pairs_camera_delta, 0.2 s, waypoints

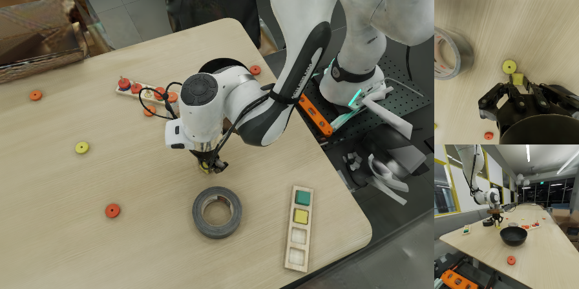R -30 58 845, 1 45 89, 74 59 -31, 31. Camera 795, 0 -46 -89

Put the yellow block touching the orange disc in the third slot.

position x=+1 y=-7 z=-14 rotation rx=-0.2 ry=-0.2 rz=+0.1 grip=-31
